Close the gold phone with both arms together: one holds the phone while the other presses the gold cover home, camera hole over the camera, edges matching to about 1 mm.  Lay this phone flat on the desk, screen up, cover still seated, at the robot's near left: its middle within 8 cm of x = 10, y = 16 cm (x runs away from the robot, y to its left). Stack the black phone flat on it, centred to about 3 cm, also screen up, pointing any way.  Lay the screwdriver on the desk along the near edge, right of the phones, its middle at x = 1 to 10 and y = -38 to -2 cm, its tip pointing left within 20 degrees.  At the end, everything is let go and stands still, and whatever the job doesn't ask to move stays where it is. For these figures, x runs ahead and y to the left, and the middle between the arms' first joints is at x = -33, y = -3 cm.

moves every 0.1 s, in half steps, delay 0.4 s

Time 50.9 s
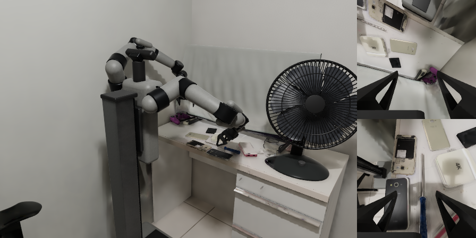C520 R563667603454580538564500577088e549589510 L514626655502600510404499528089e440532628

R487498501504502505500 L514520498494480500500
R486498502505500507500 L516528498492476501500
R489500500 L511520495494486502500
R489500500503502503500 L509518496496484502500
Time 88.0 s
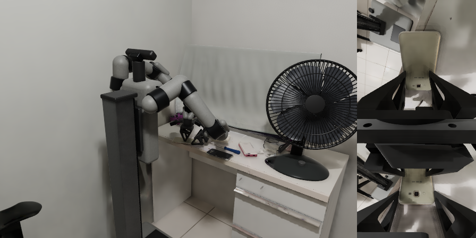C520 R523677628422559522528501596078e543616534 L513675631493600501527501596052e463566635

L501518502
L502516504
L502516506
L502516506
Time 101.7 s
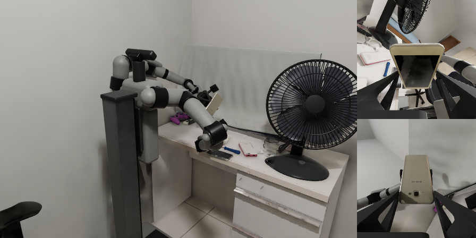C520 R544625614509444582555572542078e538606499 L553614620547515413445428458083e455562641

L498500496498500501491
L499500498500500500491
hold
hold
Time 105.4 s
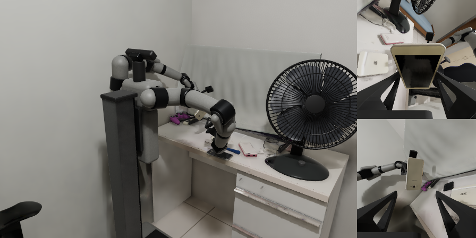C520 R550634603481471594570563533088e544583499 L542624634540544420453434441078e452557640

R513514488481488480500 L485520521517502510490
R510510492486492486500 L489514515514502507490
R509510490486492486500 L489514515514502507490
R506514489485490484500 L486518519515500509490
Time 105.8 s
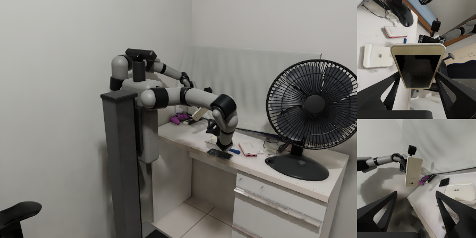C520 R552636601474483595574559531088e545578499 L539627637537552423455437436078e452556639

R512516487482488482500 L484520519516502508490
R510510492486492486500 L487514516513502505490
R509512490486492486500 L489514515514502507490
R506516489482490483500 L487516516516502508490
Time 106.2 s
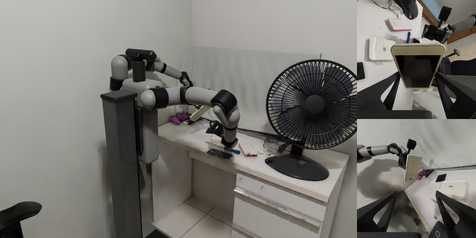C520 R554638599467494594578554530088e545573500 L536631640533561428458441431078e453555638

R512518487482490482500 L484520519517502510490
R509512490486492486500 L487514516514502507490
R508514488486492486500 L488514513514502507490
R507516486485488484500 L485516517516502508490
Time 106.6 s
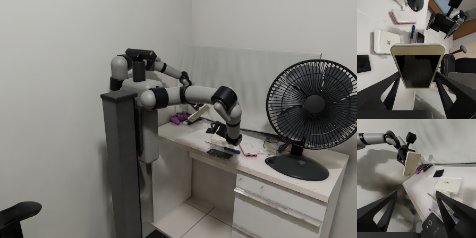C520 R556640598462506592582549530088e545570501 L534634643530568433460445426078e453554638

R512516487484488481500 L482520518516502508490
R509514490488492486500 L486514514512502508490
R506516489488488487500 L487514510512504508490
R507520484490484485500 L486516514515504509490
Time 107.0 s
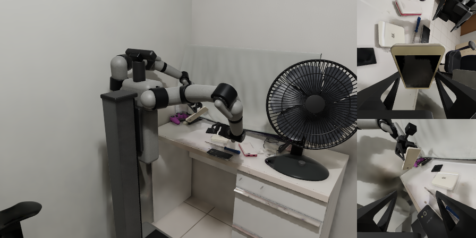C520 R557642596458518589584544531088e545567501 L531637647526575440462451422078e454553637

R508520484489482483500 L484520519517502510490
R500520485492486490500 L488516513514502507490
R501520487492486490500 L488514513513502505490
R501522487490482487500 L486514519516502508490
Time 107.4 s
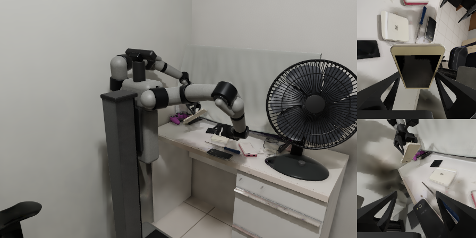C520 R559644594455529584587537534088e545566502 L528641649521581446463455419078e454553636

R501522487490480485500 L482520518517504510490
R501518487492486490500 L487514510512504508490
R498522486492486490500 L487514512512504508490
R500526483488484487500 L484516515516504508490
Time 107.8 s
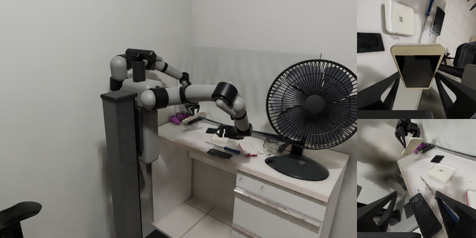C520 R561647592450538578586530541088e546566502 L526644653517587453465461415078e455552636

R500526485488482486500 L483520518516502508490
R501520487492486490500 L486514514512502508490
R499520487492486490500 L486514514512502508490
R500526485490484487500 L486518514516504508490
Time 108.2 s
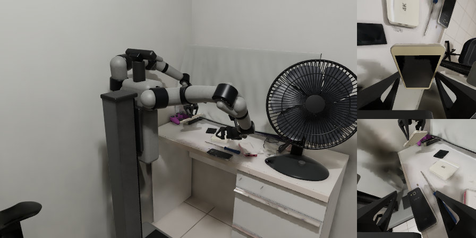C520 R562650590447547570584524548088e546568502 L523648656512591461465467412078e456552635

R500524485490482485500 L482522520519504510490
R501520487492488490500 L486516514512502508490
R501522487489488489500 L487516510512502508490
R502526484488484487500 L484518515515502509490
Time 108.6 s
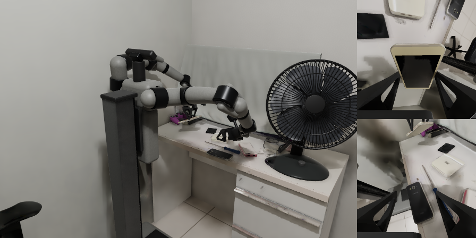C520 R563653588445555562581519555088e547569502 L521651658507595469466473410078e457553635

R500526485490482485500 L478522520517504510490
R498522486492486490500 L485518510512504508490
R499520487492488490500 L484518509512502508490
R501520487491486489500 L483520511513502510490
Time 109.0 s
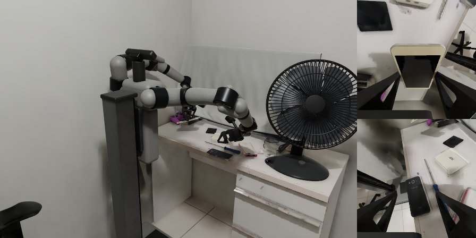C520 R564656586445564554577514562088e547571502 L518654662503597478466480408078e458553634

R503524486490484485500 L479524513513502512490
R499522487491486489500 L481520512512502508490
R498520490492490490500 L484518513512502508490
R502520488492492490500 L481516516510502509490
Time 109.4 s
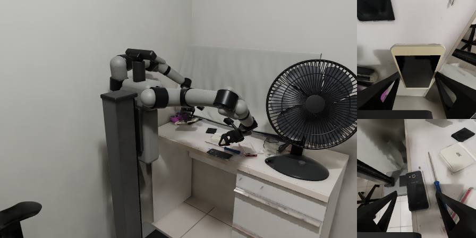C520 R565660584446571546572510569088e547573502 L515657665498599486466486407078e459554633

R503518490494492490500 L485516510510502509490
R503516492494492490500 L486514512509500507490
R501516493494494490500 L487510516509500507490
R502514495494494491500 L487510516509500505490
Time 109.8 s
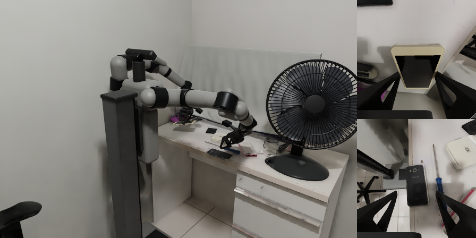C520 R566663583449578538567508574088e547575502 L512661667492599493466491406078e460556633

R502512495495496493500 L490508513509500505490
R505512496495498493500 L489508509507502506490
R504512494497498493500 L490508508506502504490
R504512494497498493500 L492508512506500504490
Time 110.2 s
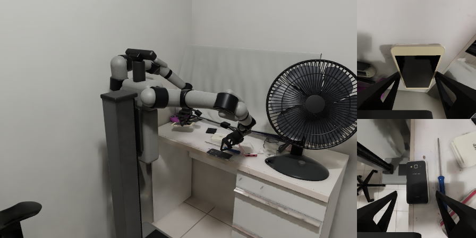C520 R566665582453582533563506577088e547575502 L509663668488599497466493406078e461558633

R505512496497498493500 L489506511506500504490
R502512495495498493500 L489506511507500506490
R507510495497498493500 L491506510507500506490
R505510496497498493500 L492508507506502504490e497510508
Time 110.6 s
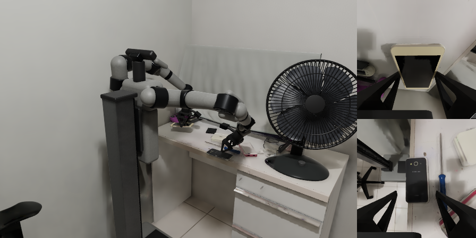C520 R567667581456584531562504578088e547576502 L508665669486599500466495406078e462559633

R507510495497498493500 L491506510506502504490e495510509
R506510498497498493500 L490506506505500502490
R507510497496498491500 L488508507504500505490
R506510498496498491500 L489508505504500505490
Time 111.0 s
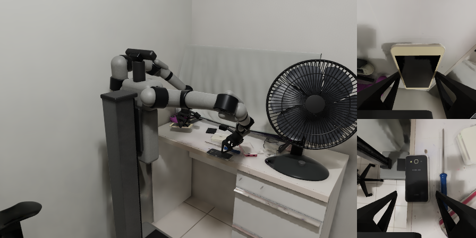C520 R567668581458586529561503579088e547577502 L507666670483598503466497406078e462560633

R505510496497498493500 L489508505504500505490
R507508495498500494500 L494504507
R505506496 L497502508
R503504497 L497500508
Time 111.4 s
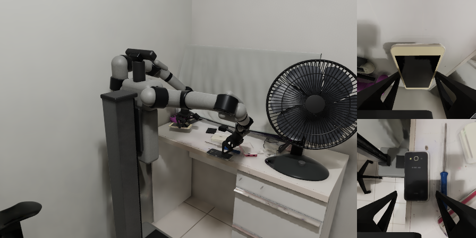C520 R568669581462588527560502580088e547577502 L505668671481598506466499406078e462561634

R503506497 L497498508
R503506497 L499498507
R501504497 L498498505
hold
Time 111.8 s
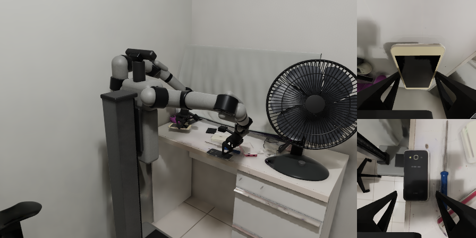C520 R568670581463589527559500580088e547577501 L504669671480598506466499406078e462562634

hold
hold
hold
R500502500 L500508500
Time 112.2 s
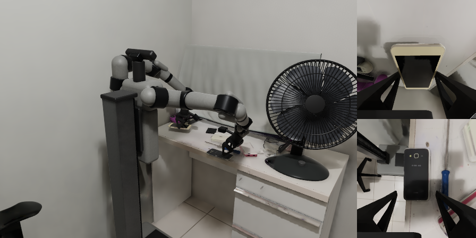C520 R568671580464590526560501580088e547577501 L504669672480598507466500406078e462562634

R500506500 L500514500
R498508501 L501518497
R496510502500502500500 L501516497
R496508500 L502512499
R496506502 L503512501
R498504501 L504510500
R498508501 L504510498
R500508500 L504510498
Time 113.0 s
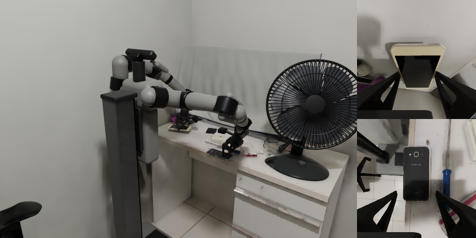C520 R568672580465590526560501580088e547579501 L504671672479598507466500406078e463564634

R497510499 L504510498
R497510499 L504510498
R497510499 L504510498
R498510496 L504510498
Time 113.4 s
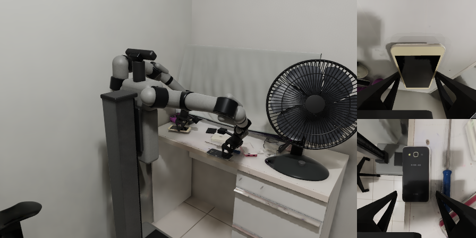C520 R568673580466590526560500580088e547580501 L504673672479598507466500406078e463566634

R500510496 L504510500
R500510496 L506512498
R499510498 L506512498
R498508496 L506508498
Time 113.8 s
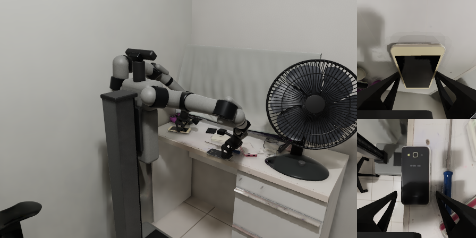C520 R568675581466590527560499580088e547583500 L504675672479597507466500406078e464567635

R498504496 L506502498
L506500500
L506500498
L504500498
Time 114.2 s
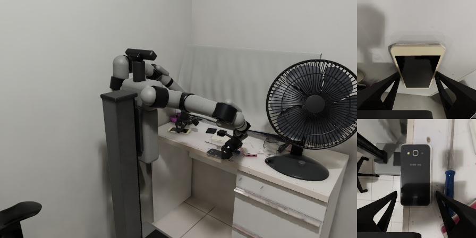C520 R568676581466590527560499580088e546585500 L503677672479597507466500406078e464569635

hold
hold
hold
hold
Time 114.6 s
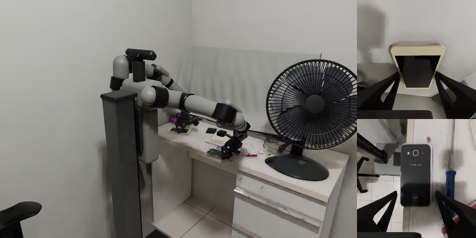C520 R568676581466590527560499580088e546586499 L504677672479597507466500406078e464569635

R500500500501502502460 L501502497500500500514
R500500500501502502460 L500502500500500500512
R498498501500500500460 L500500500500500500510
R499498503500500500460
R499500503500500500460
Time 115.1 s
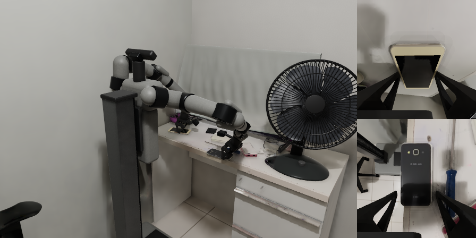C520 R568677580465590526560500580082e546586499 L504677672479598507466500406079e464569635

R501500502500500500460
hold
hold
hold
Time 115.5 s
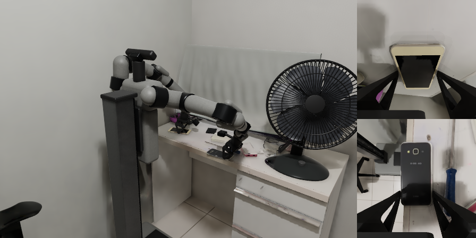C520 R568677580465590526561500580071e546585499 L504677672480598508466500406088e464569635

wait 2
R500488500501502502490 L500494500
R498476501502504506490 L499490498
R499468503503504507490 L498486501
R504460509506502504490 L500484500
R505460511506502504490 L496484502
R503468507505502502490 L496486502
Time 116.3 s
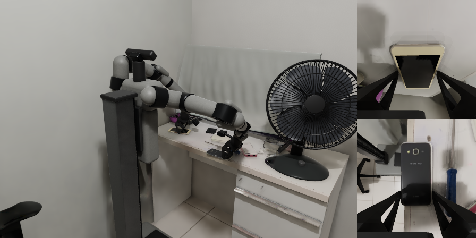C520 R567676580464589526562502579071e546585500 L504677672480598508466500406089e464569634

R495462519510508513490 L497474497
R488452529512514525490 L498458494
R485444536517516530490 L513448484490496496500
R485444536517518530490 L528450473481496490500
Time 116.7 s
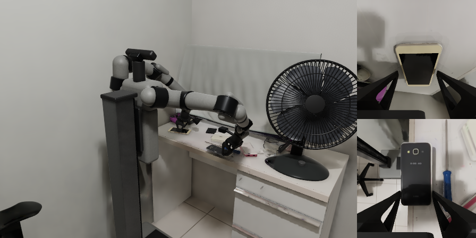C520 R567671580460587528563504577071e547578501 L505674672480598509464501407089e464566634

R485460528514512523490 L527464472483496490500
R493472520510506513490 L523476476486498493500
R496478517508504510490 L517482478487498495500
R495478515506506510490 L516482481487498495500
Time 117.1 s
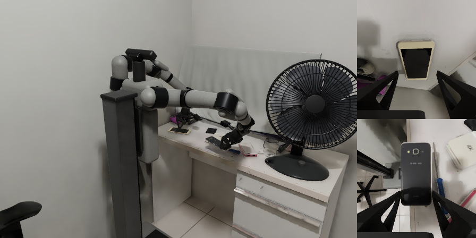C520 R564663585450577539570510571071e547575502 L507667670481598505465498406089e463561634

R495478515506506509490 L518478482488498492500
R497478514506506509490 L518478480488498492500
R496480512506504509490 L516482481489498494500
R496480512506504509490 L516482481490498496500
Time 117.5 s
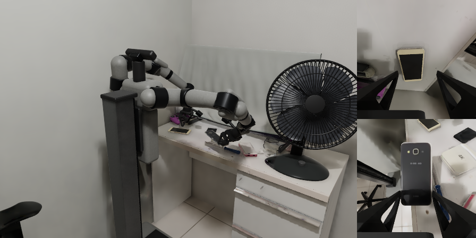C520 R562659588444570545572514568071e547575502 L511662666486599496466492406089e462558633

R497480514506506509490 L518480480489498494500
R497480514506506510490 L520478481488498492500
R497478514506506510490 L518478482486498493500
R497480514506506510490 L518480480487498495500
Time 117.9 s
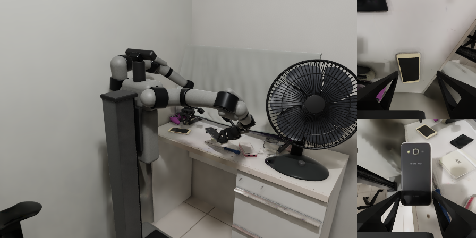C520 R560656590441565548573517566071e547574502 L514659663490599490467487406089e461556633

R497480514506506509490 L518480480489498494500
R496480512506506509490 L518480482489498494500
R496480512506506509490 L516478485489498494500
R497480514506506509490 L517478482489498494500
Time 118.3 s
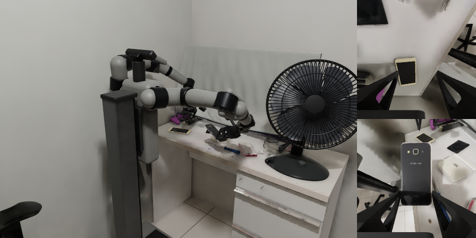C520 R559653592439559552574520564071e547574502 L518655659494598483467482407089e461555633

R497480514506506509490 L517476484489498494500
R497480514506506509490 L519476484489498494500
R495480513506506509490 L519476484488498492500e490498508
R493478516506506510490 L517474484488498492500e490498508
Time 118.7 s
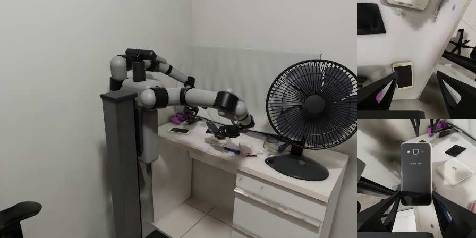C520 R558650594437554557576523561071e547574502 L522652655499597476468476408089e460554633

R495480515506506509490 L510482487490498496500
R497478514506506510490 L507486484488500496500
R493478516507508512490 L512482482484498493500
R492478516508508514490 L516476485484498492500
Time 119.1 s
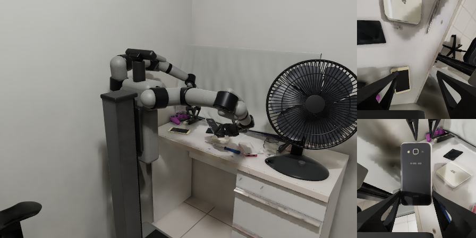C520 R557648595437549560576526559071e547574502 L526647652504595469467472410089e460553633

R492476518508508514490 L515478483484498492500
R496478517509508511490 L512482487486498493500
R491472521511512517490 L517474484478496488500
R489468526513516527490 L523466478467494483500
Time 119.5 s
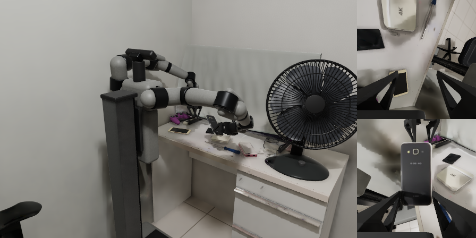C520 R556645597436542564576531557071e547574502 L528644649507592462466467412089e459552634

R489462531517518530490 L524462479464494480500
R491462530517520530490 L521464483466494479500
R491468525514516524490 L516470485470494484500
R496472521513514521490 L513474488475494486500
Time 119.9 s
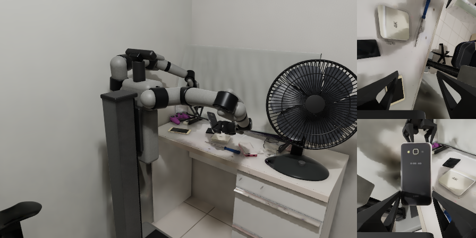C520 R554642599435531570576538553071e547574501 L532639645514586451464458417089e457552635

R498474522511514517490 L513476488478496488500
R498480516509510511490 L508480493484498492500
R498480516510510513490 L509480490484498492500
R499478518509512516490 L513476488480496489500
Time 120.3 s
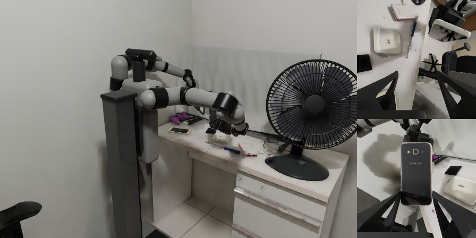C520 R551637604439512578572549549071e547576501 L536632641525571435461446426089e455554638

R495478519510512520490 L513474490477496486500
R498482516508510514490 L506482493483498490500
R500482515510512513490 L507482491484498492500
R498482516508512514490 L511476489481498490500
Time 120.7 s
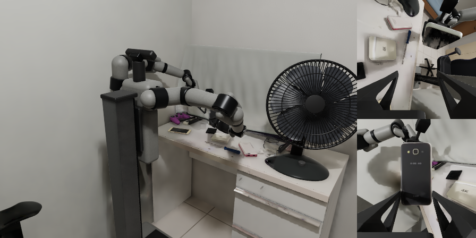C520 R550634606443502582570554547071e546577501 L539628638531562428459440431089e453556639

R498482516509512516490 L512474487480498489500
R499484513508512514490 L509480490483498490500
R499486513507512512490 L506482493484498492500
R499486513507510512490 L506482489484498492500
